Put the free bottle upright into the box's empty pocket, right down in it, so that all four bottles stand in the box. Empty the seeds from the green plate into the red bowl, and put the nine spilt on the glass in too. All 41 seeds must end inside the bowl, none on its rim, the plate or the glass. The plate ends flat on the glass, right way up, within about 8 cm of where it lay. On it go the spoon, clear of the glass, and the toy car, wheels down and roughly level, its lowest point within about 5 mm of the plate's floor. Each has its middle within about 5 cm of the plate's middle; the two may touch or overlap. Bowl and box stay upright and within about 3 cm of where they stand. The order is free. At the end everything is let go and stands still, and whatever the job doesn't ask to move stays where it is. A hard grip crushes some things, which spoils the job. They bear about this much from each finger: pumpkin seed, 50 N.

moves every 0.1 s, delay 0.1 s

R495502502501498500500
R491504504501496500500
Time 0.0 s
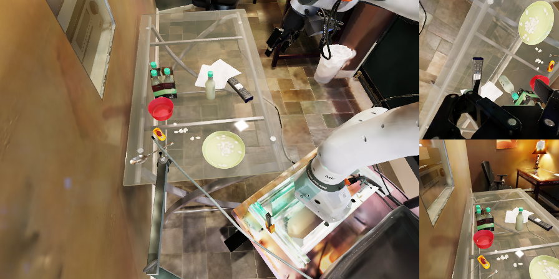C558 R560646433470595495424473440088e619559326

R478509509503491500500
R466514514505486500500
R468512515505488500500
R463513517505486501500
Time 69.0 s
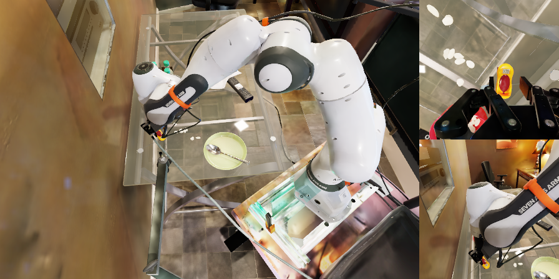C558 R446717394497600496426495433047e544590366

R492509508504501497500
R494508508504501498500
R497507508504501498500
R498506507504501497500
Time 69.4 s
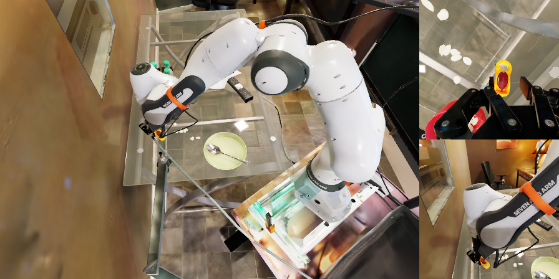C558 R444718395497600496426495433047e542592366

R498506507504501497500
R499506507504501497500
R498505505504501498500
R499504503
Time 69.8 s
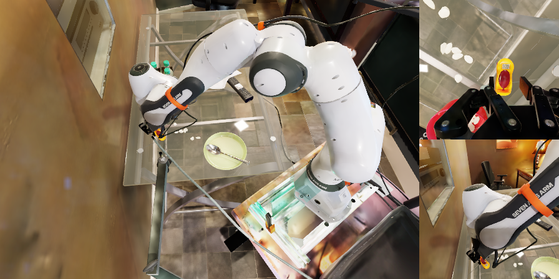C558 R444719396499600499425498434047e541593365

R499502501
hold
hold
R501499501
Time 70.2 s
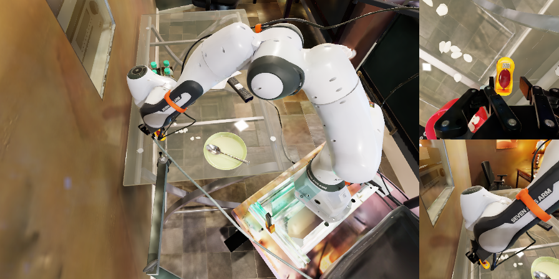C558 R443720396500600500425500434047e540594365

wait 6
R501503498
R502506498
R502511498
R501515498
R500516498
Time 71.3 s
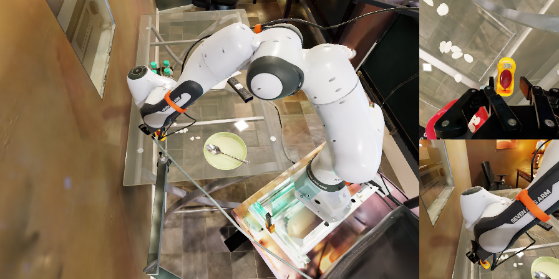C558 R444721396500600500425500434047e540594365

R499516499
R497512500
R495508501
R494504502501500503460
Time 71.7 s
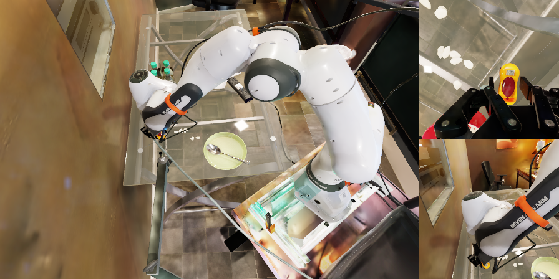C558 R445725395502600499425501434047e539596365

R494502502501500503460
R494502502501500503460
R494502502501500503464
R496502501501500502467
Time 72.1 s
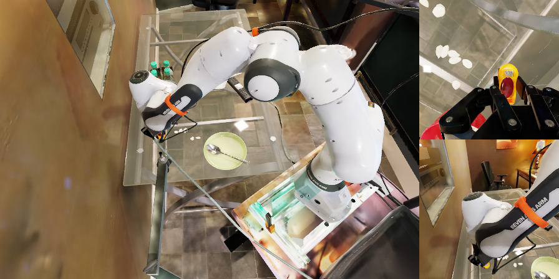C558 R444725396500600500425500434033e539596365

R498502501500500501467
R500502500500500500467
R501503500
R501502500
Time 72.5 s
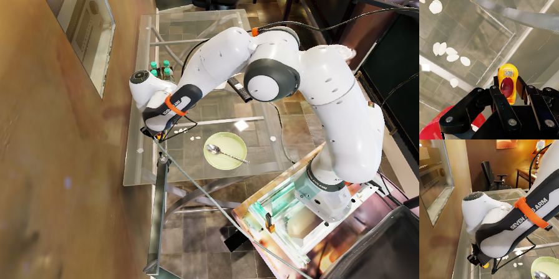C558 R443725396499600500425500434033e539596365

R501502500
R501502500
R501499500
R501496500
R501489500
R501482499
R501473499
R501463499
R502465499
R504471498
R506479496
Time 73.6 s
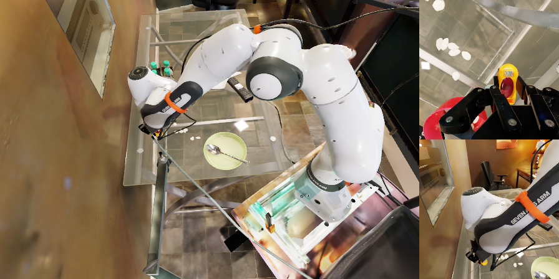C558 R442720397498600501425499434033e540594365

R507485495
R507487495
R507487495
R506488495
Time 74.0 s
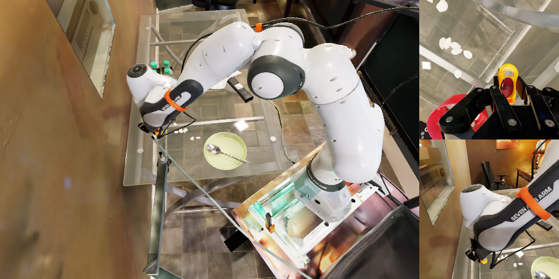C558 R443718397499600501425500434033e541593365

R504490496
R503494496
R502498497
R502501497
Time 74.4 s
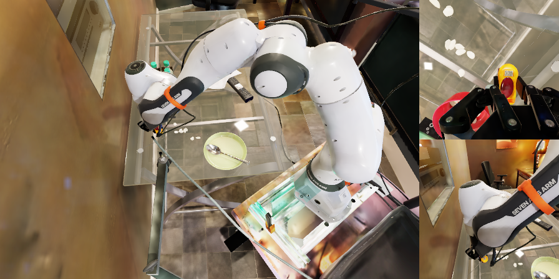C558 R443715396500600501425501434033e542591364

R501503498
R500502499
hold
R497500501
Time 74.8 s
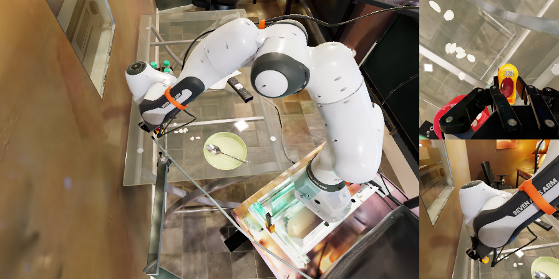C558 R444716396501600500425500434033e542591364

R497500501
R497500501
R497500501
R497500501
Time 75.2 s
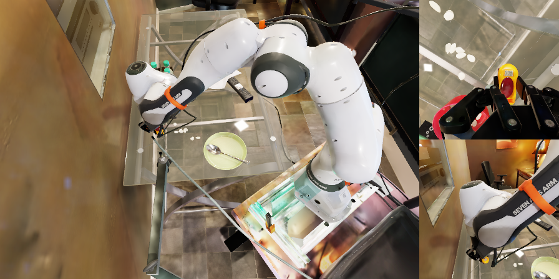C558 R444716396500600500425500434033e542591364

R497500501
R504498500
R511497498500499501490
R526494495500497501490
R540492493500495500490
R546490492500495500490
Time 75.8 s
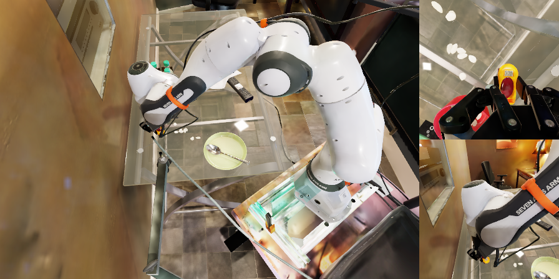C558 R447715395500600500427500432033e544588363

R551489490500495500490
R554489489500494500490
R557490487500493500490
R546492489500494501490
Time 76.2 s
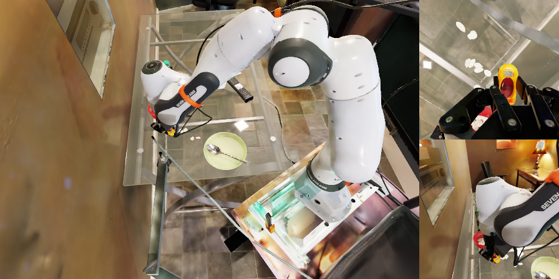C558 R460713393500600500431500428033e551580362

R546493489500494501490
R547494489500493501490
R551495488500493501490
R542495490500494501490
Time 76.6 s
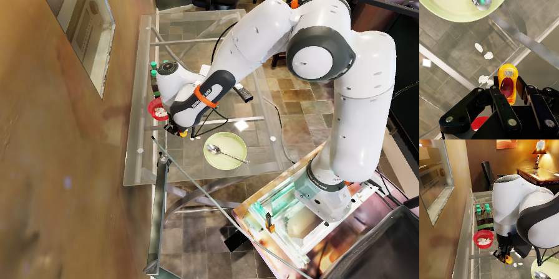C558 R473712391500600500436500423033e559573360

R544495490500494501490
R545495490500493501490
R549495489500492501490
R540495491500493501490
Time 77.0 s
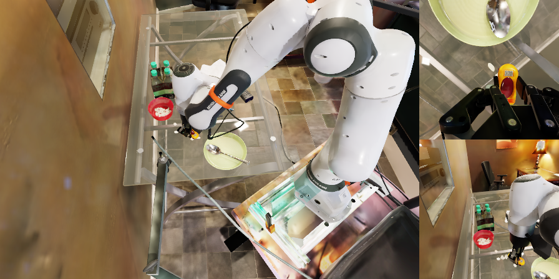C558 R485712389500600499441500419033e566568358

R541495491501493501490
R542494491501493501490
R547495490501492501490
R539494491501493501490
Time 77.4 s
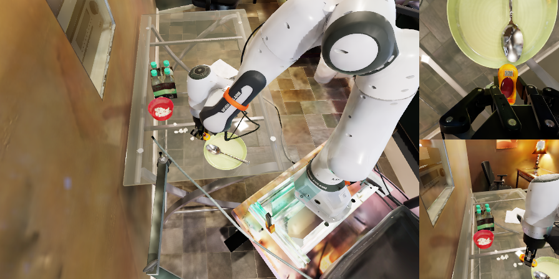C558 R498712386501600499447500415033e572565355

R539498492501494502490
R540501491501494502490
R544505491500493502490
R533503493500495501490
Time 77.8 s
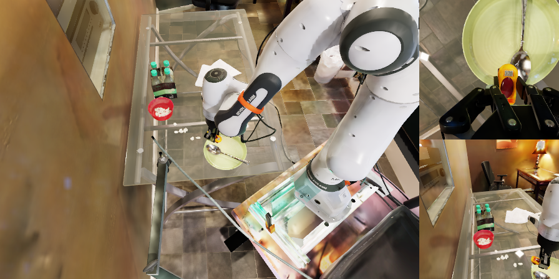C558 R510714384501600499453499412033e578562352

R530510494501496501490
R526515495501497502490
R522516496501498502490
R515518499
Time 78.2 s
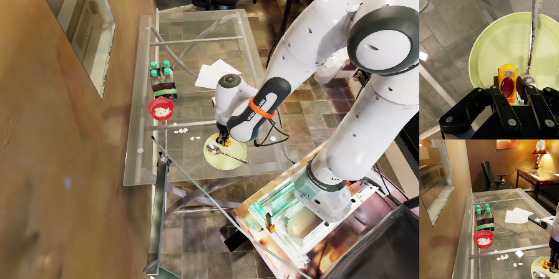C558 R519718381500600499455499411033e579561352

R507519502
R501518504
R498517505
R497513505
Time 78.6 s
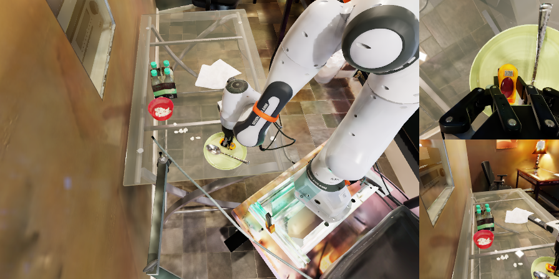C558 R522721381499600499455498410033e578562353

R496508504
R495505504501499500514
R494503504501499500513
R494502505502499500513
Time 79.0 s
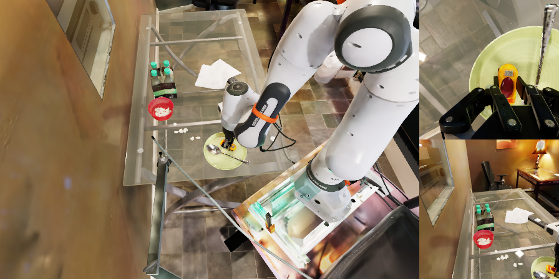C558 R522723381499600498456498410035e576563355

R494502505501499500508
R494503504
R494503502
R496503501
